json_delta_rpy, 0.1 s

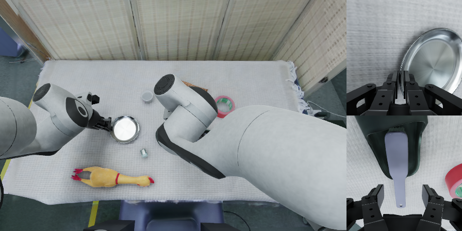R 450 -136 126, -5 -47 -88, 99 -14 2, 52. L 469 281 38, 0 -32 -95, 9 -94 32, 7. Camera 194 -10 832, 40 0 -92, 3 -100 1

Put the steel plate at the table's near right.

{"right": {"position": {"x": 1.8, "y": 1.7, "z": 2.4}, "rotation": {"roll": 2.3, "pitch": 0.5, "yaw": -3.4}}, "left": {"position": {"x": 0.2, "y": 1.0, "z": 8.1}, "rotation": {"roll": -2.9, "pitch": -0.3, "yaw": 0.0}, "grip": 0.01}}
